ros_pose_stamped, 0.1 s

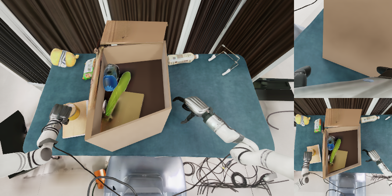R 450 -162 162, -11 76 -64, 92 32 22, 105, tips -22 60 147, -26 155 145, -30 75 86, -44 80 72, -61 76 63. L 438 432 80, 0 0 -100, 100 5 0, 7, tips 4 96 117, 26 104 146, 27 75 91, 37 80 75, 56 79 69. Camera 201 -3 854, 42 0 -91, 0 -100 0
right_pose: {position: {x: 0.4498, y: -0.1620, z: 0.1621}, orientation: {x: -0.490, y: -0.763, z: -0.320, w: 0.276}}
right_gripper: {position: 0.1050}
right_thumb: {thumb_x: -0.0215, thumb_y: 0.0604, thumb_z: 0.1468}
right_index: {index_x: -0.0264, index_y: 0.1554, index_z: 0.1453}
right_middle: {middle_x: -0.0297, middle_y: 0.0751, middle_z: 0.0864}
right_ring: {ring_x: -0.0439, ring_y: 0.0805, ring_z: 0.0718}
right_little: {little_x: -0.0607, little_y: 0.0763, little_z: 0.0629}
left_pose: {position: {x: 0.4378, y: 0.4324, z: 0.0799}, orientation: {x: 0.690, y: 0.724, z: -0.002, w: 0.001}}
left_gripper: {position: 0.0069}
left_thumb: {thumb_x: 0.0044, thumb_y: 0.0955, thumb_z: 0.1174}
left_index: {index_x: 0.0259, index_y: 0.1039, index_z: 0.1461}
left_middle: {middle_x: 0.0268, middle_y: 0.0747, middle_z: 0.0911}
left_ring: {ring_x: 0.0369, ring_y: 0.0797, ring_z: 0.0754}
left_little: {little_x: 0.0564, little_y: 0.0792, little_z: 0.0687}

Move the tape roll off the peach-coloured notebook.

left_pose: {position: {x: 0.4264, y: 0.4539, z: 0.0789}, orientation: {x: 0.681, y: 0.732, z: 0.001, w: -0.002}}
left_gripper: {position: 0.0000}
left_index: {index_x: 0.0259, index_y: 0.1039, index_z: 0.1460}
